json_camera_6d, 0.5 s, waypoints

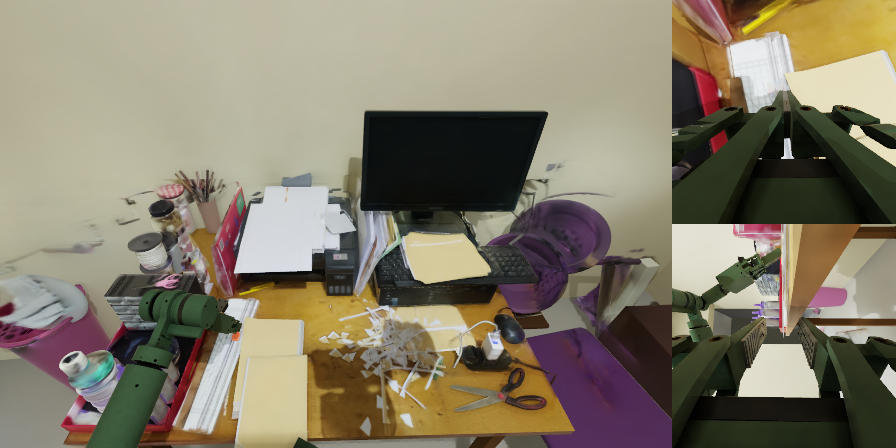R -70 477 672, -90 -27 33, 0 78 63, 41. L -272 281 875, 14 40 91, 96 18 -23, 0. Base. Camera 802, 0 -78 -63
{"right": {"position": [-0.070, 0.477, 0.672], "rotation": [0.427, -0.567, 0.705, 0.000, 0.779, 0.627], "gripper": 0.041}, "left": {"position": [-0.272, 0.281, 0.875], "rotation": [0.251, -0.899, 0.359, 0.958, 0.177, -0.225], "gripper": 0.000}, "base": [0.000, 0.000, 0.000]}

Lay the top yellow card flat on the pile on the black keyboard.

{"right": {"position": [-0.072, 0.475, 0.671], "rotation": [0.425, -0.568, 0.705, -0.001, 0.779, 0.627], "gripper": 0.024}, "left": {"position": [-0.277, 0.297, 0.856], "rotation": [0.255, -0.896, 0.364, 0.957, 0.181, -0.226], "gripper": 0.000}, "base": [0.000, 0.000, 0.000]}
